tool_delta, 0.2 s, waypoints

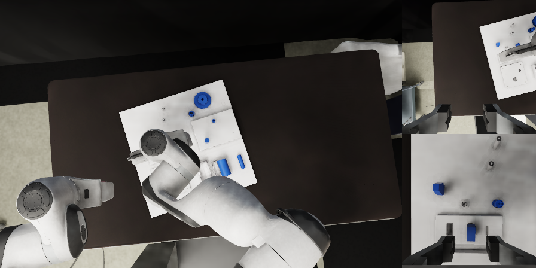R -125 1222 67, -1 100 -2, 95 2 32, 36. L -323 994 -54, -2 100 1, 100 2 7, 37. Camera 1285, 0 99 10, 100 0 0

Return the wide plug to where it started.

R497502527498501501500 L500500500
